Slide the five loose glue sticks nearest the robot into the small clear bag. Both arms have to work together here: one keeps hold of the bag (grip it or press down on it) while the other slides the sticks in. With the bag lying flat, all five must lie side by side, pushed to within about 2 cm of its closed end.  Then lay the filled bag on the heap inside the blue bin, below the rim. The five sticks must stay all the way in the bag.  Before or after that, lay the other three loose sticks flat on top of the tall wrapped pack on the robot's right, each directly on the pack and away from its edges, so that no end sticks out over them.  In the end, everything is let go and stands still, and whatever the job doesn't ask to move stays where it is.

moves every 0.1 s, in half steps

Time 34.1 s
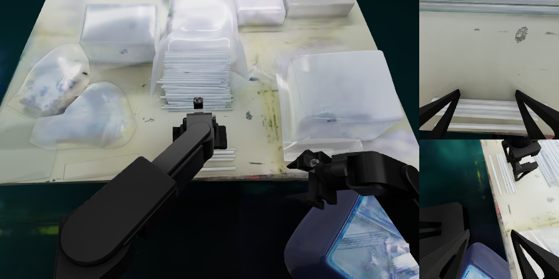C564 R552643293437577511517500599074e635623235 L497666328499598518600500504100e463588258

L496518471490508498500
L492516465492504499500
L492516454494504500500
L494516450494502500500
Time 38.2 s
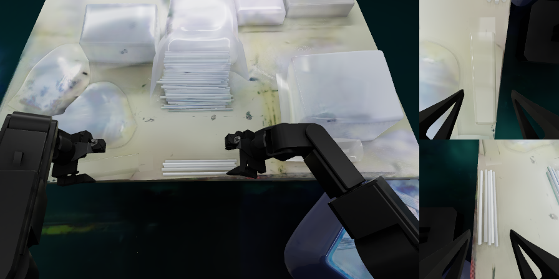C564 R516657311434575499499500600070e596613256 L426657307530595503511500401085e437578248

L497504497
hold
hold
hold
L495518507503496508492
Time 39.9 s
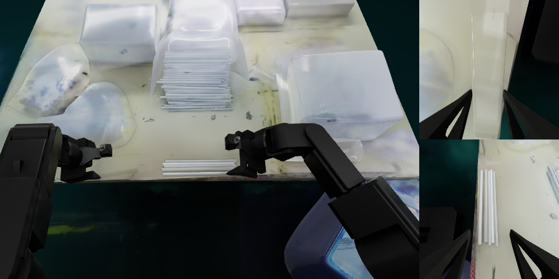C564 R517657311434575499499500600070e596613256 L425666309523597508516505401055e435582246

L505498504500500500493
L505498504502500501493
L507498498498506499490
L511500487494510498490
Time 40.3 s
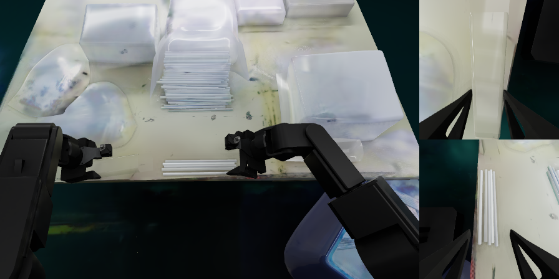C564 R517657311434575499499500600070e596613256 L425666308523597507514504401055e435582247

L510502487493510502490
L520500486492514499490
L526500493495512502490
L537500504499510504490
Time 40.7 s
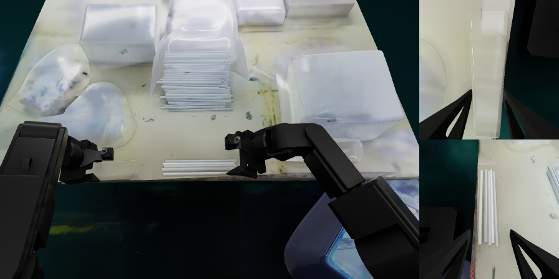C564 R517657311434575499499500600070e596613256 L426666306521598502509500400055e436581247

L548500508498510499490
L548500508498510499504
L549500511499510502500
L552500510500508500490
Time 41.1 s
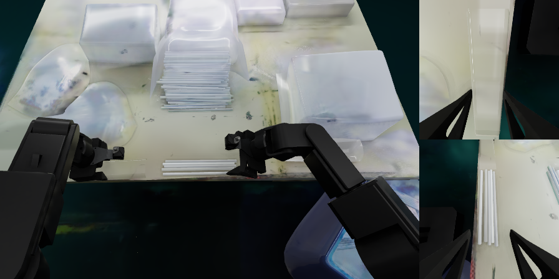C564 R517657311434575499499500600070e596613256 L431666308518598500505499400055e438581248

L538500506501506498490
L527500502501504496504
L515500499
L510500497e506494502
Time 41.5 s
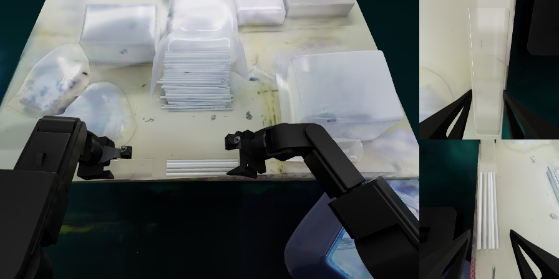C564 R517657311434575499499500600070e596613256 L436665309520598501504500400055e438580248

L505500498499502497490e507494505
L494500493
L512502502501500496504
L506502500
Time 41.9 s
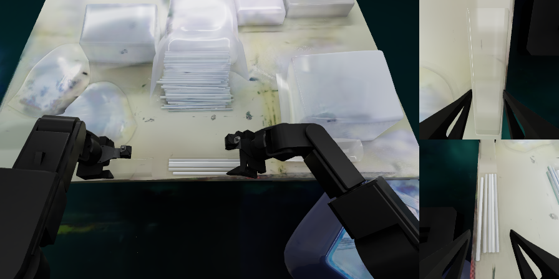C564 R517657311434575499499500600070e596613256 L436665309519598501503500400055e438580249

hold
L497502497498500499490
L498500499500500500504
L493500502
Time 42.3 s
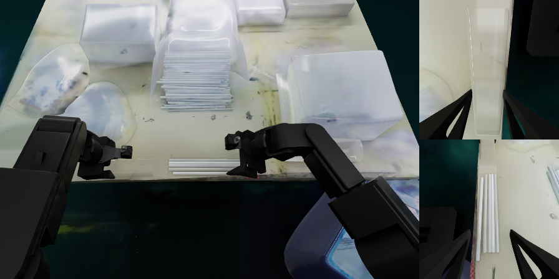C564 R517657311434575499499500600070e596613256 L436665308520598501503500400055e438580249

L499500502500500500490
hold
L497500501500500500504
hold
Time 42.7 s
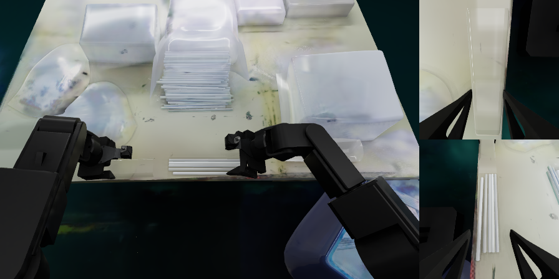C564 R517657311434575499499500600070e596613256 L436665308521598500502500400055e438580249

hold
L502500501500500500490
R508514497 L494500504
R517528494 L487498506500502500504
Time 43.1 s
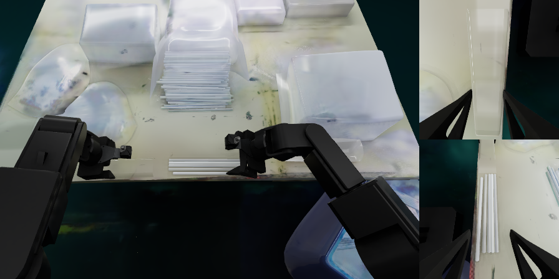C564 R516658311433575500499499600070e596614256 L436665309521598500502500400055e439580249

R520534493499502502493 L481500505
R527544491498504499493 L477500504501502503490
R519536490498502499494 L480498503
R507520492 L489498500499498502504
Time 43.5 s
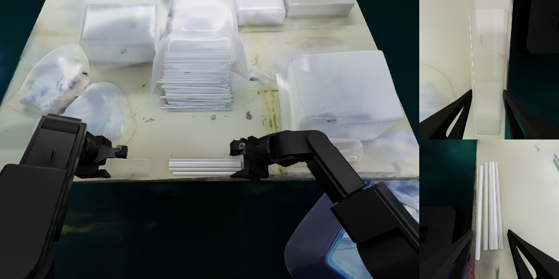C564 R520664310433575500500500600062e598617255 L433665309520598500500500400055e442580250

R501512496
R501514496
R503512497498500499484 L496500500500500500490
R501510496498500499484 L496500500
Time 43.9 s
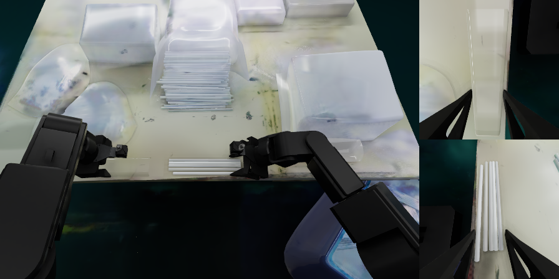C564 R520664311433574501500499600048e598617255 L433665309521598500500500400055e442580251

R501508496498502499492 L496500500499498502504
R503508497
R500506496 L502500501501500498490e493504497
R500506496 Le491504496
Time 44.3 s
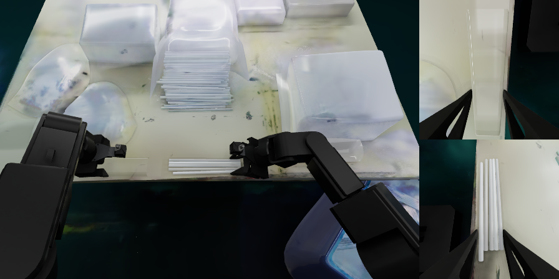C564 R520665310434575501500499600044e598617255 L432664310519598500500500400055e442580251

R499504497497500501493 L505504498500500496504
R499502497499500502493 L497508492
R500500500500500500489 L494506493499500502490
R501500498500500500493 L495504496
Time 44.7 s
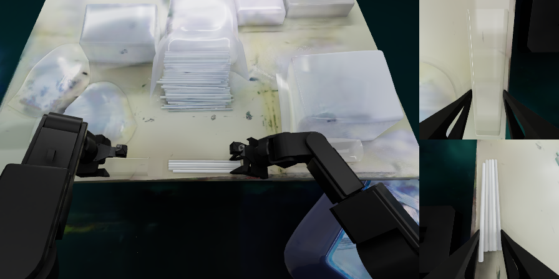C564 R520665310433575501500499600036e598617255 L433665310519598500500500400055e442581251

R500494500499500504494 L503500499499500497504
R501490498500500506495
R502488501500500506495 L493502497500500504490
R505486504502500507505
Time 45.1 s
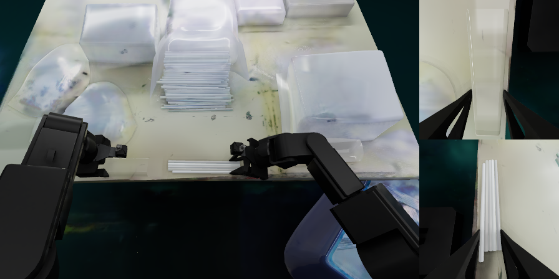C564 R519665310431573500500500600035e598617254 L432665310518598500500500400055e442581251

R505486504 L518498498500500496504
R506490507 L526498499
R503490503 L538498502501500498490
R500490504 L538498502
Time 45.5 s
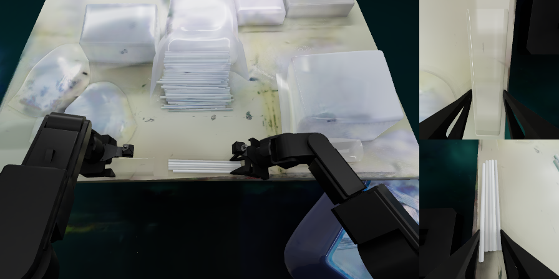C564 R520665310431572500501501600035e599618254 L437665310519598500501500400055e441581250

R500488504 L535498499501502498504
R502490505 L533502498
R501494503501500498500 L520502497501502498490
R503498503500500494500 L510502497
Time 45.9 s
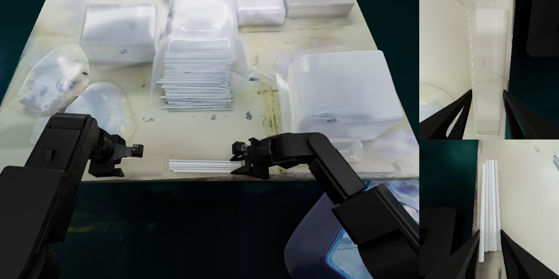C564 R520665310431573500501501600035e599618254 L443665310519598500500500400055e439581249

R499500504500500494500 L499500497500500500504e506490502
R497502503501500492500 Le507490503
R496502500500500494500 L488496498498502506490
L495494502
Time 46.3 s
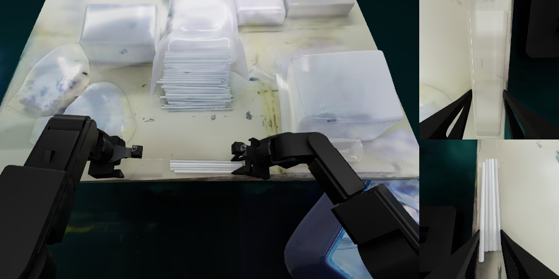C564 R521665310433575500501501600035e599618254 L443666309521598500500500400055e440580249

L503496503502500501504
R496500500 L499496502
R496500500 L504498501
L502498501500500500490
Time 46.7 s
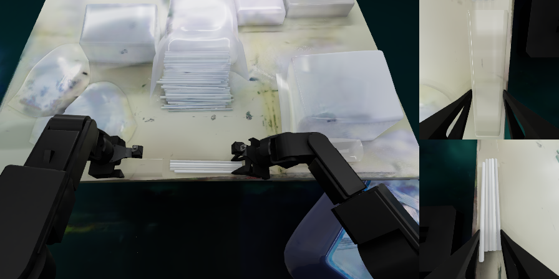C564 R521665310434575500501501600035e599617254 L443666309520598500500500400055e440580249

L502496501
L501496503500500500504
L503498503
L499498502500500500490
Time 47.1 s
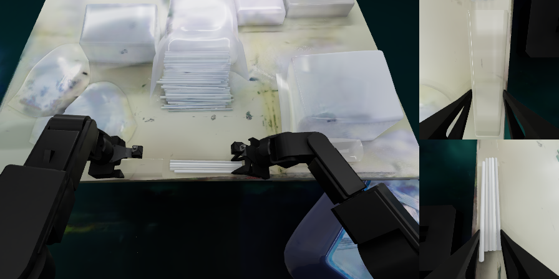C564 R521665310434575500501500600035e599617254 L443666309520598500500500400055e440580250

hold
L499498502502500501504
hold
L502498501501500498490
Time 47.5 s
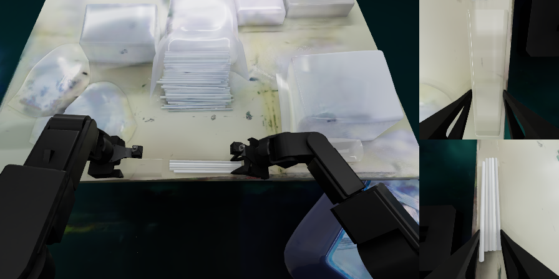C564 R520665310434575500501500600035e598617254 L442666309519598500500500400055e440580250

hold
L500500500500500500504
hold
L500500500500500500490
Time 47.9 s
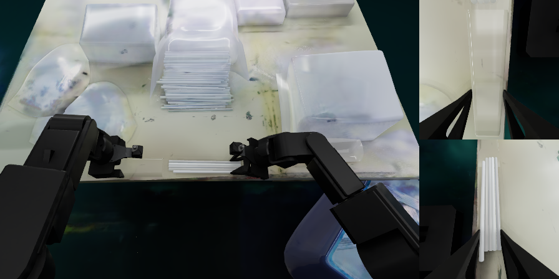C564 R520665310434575500500500600035e598617254 L443665309520598500500500400055e440580250

hold
R503500503 L500500500500500500504
R503500503
R504500501 L500500500500500500490
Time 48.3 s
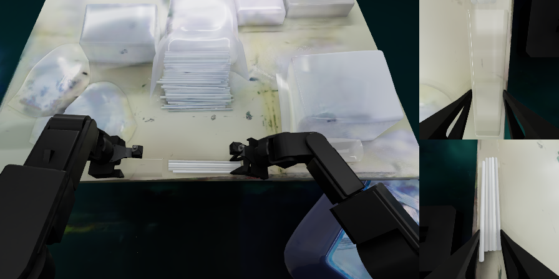C564 R520665310434575500500500600035e598617254 L443665309520598500500500400055e440580250

R504500501 L501498503
R504500501 L507500503500500500504
L512498502
R504502501 L521500502500500500490
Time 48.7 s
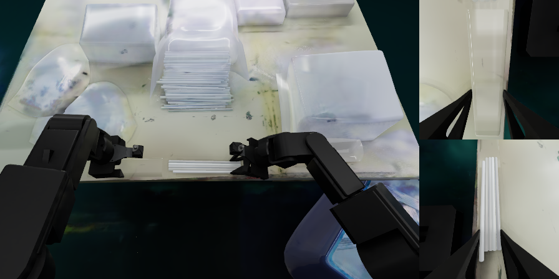C564 R520665310434575500500500600035e598617254 L443665309518598500501500400055e440580249

R504500501 L525500501
R504502501 L529502498499502497504
L529502498
L529504498499502497490e509492505
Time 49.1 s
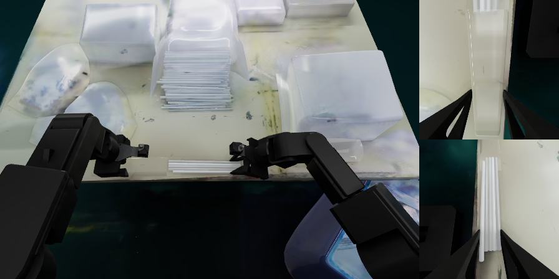C564 R520665310434575500500500600035e598617254 L447665310520598500501500400055e440579249

L529506498e510492506
L516502498499504504504
L514498501
L514498501501502498490
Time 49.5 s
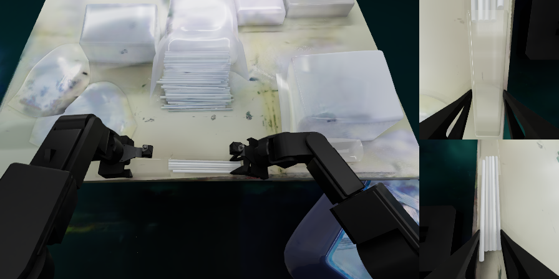C564 R520665310434575500500500600035e598617254 L448665309519598500501500400055e440579250

L512498502
L508498501501502498504
L506498502
L506498502500500500490
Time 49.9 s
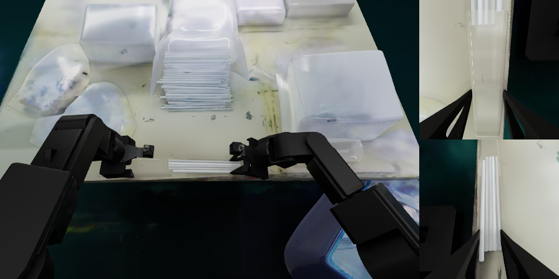C564 R520665310434575500500500600035e598617254 L449665309520598500501500400055e440579250

hold
L506498502501500498504
L504500501
L502500501500500500490
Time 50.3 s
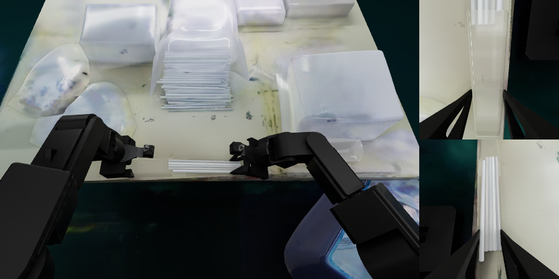C564 R520665310434575500500500600035e598617254 L449665309520598500501500400055e440579250

hold
L502500501500500500504
hold
L523500501500500500490
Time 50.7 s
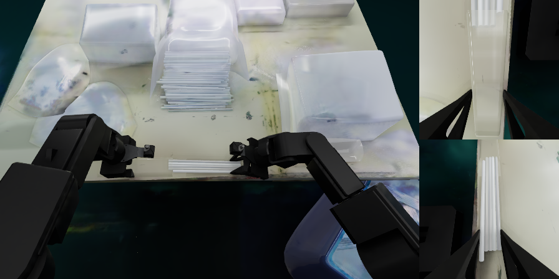C564 R520665310434575500500500600035e598617254 L450665309519598500501500400055e441579250

L545500500
L561502498500504500504
L566504496
L564508495499504497490
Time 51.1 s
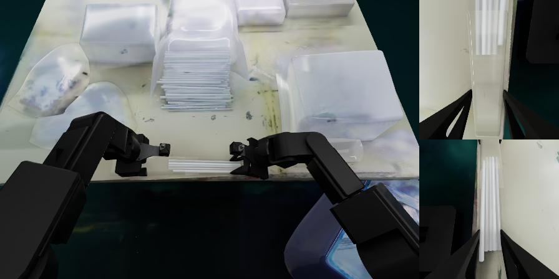C564 R520665310434575500500500600035e598617254 L460664310518598501502501400055e441579250

L562508494
L565510493496502499504e524498511
L566510491e527498513
L563510492499506502490
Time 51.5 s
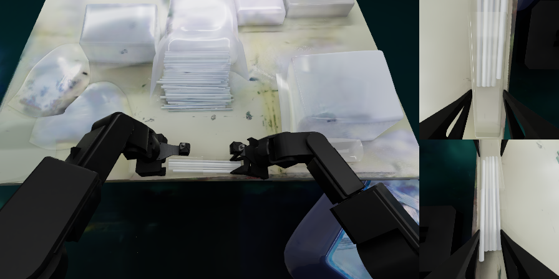C564 R520665310434575500501500600035e598617254 L473665311520598501502500400055e445579252

L558504495
R500498500500500500516 L533504493497502501504
R500500500500500500516 L513504494
R498498499502500501510 L501504496500502500490
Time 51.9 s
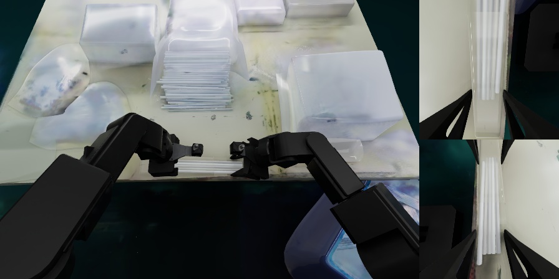C564 R520665310434575500501500600049e598617254 L479665310521598500501500400055e448579253

L496504499
R496496499 L493504497499500502504
R498494499 L493502497
R503482499 L494502498500500500490
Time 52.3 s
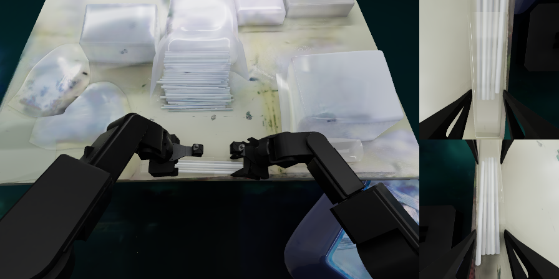C564 R520665310435576500501500600050e599618254 L479665310520598500500500400055e448579253

R506466500 L494502498
R516464508505524510492 L496502499499500502504
R524472516510552519491
R531488497513562527484 L496502499500500500490
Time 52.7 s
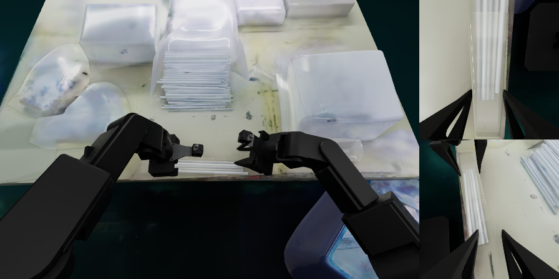C564 R525659316433571523529496596038e606625248 L479665310520598500500500400055e448579253

R525506486511566526489 L496502499
R513490488514568529483 L499502497500500500504
R512472496519568529489
R513472499518568531485 L499502497498500499490
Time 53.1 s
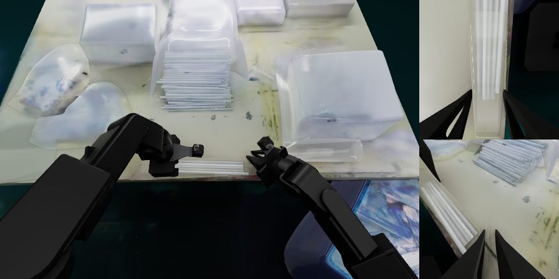C564 R534661319449557564576496565015e610645231 L479665310520598500500500400055e448579253

R504482495516570532491e425592423
R489496489513558528488e408578434 L497502503500498500504
R485508490509548527495
R493520495504532517500 L500502500500500500490
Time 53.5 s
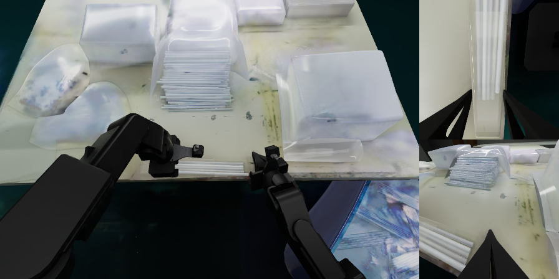C564 R535660319472542586596505529000e597658220 L479665310520598500499500400055e448579253

R493528497500518511500
R494532498499510504500 L499500502500500500504
R493536495496504500500
R479528494 L501500503500498500490
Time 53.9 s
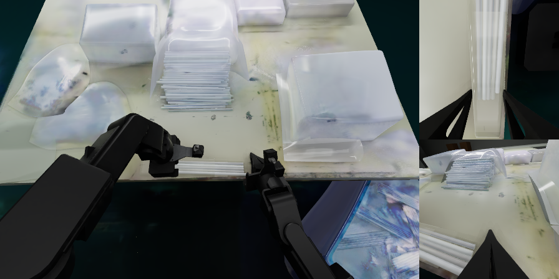C564 R534662319476539589597507523000e592660218 L479665310520598500499500400055e448579253

R461516496 L506500502
R446510494 L510500502500500500504
R442506495e469490518 L513502501
R447508499e474488522 L515502499500500500490
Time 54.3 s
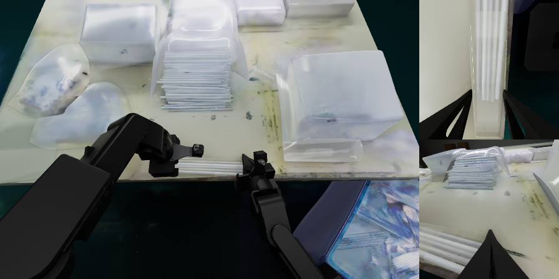C564 R528663319477539589597507521000e587660219 L479665310520598500500500400055e448579253

R442506499 L520502499
R441506496 L520502497498502499504
R444506495 L519502496
R450508496 L520502497499504497490
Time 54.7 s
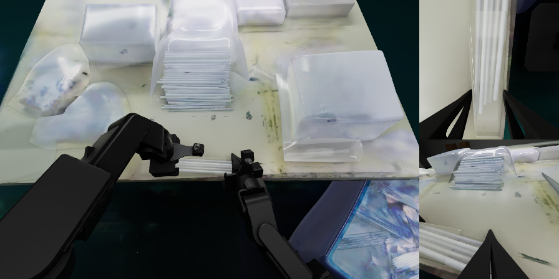C564 R520663319477539589597508522000e582658222 L479665310519598501501500400055e448579253

R454510497e479484522 L520502497
R452510496e480482524 L520502497501504498504
R450510496496494499500 L519502496
R461512496 L514502497498502499490
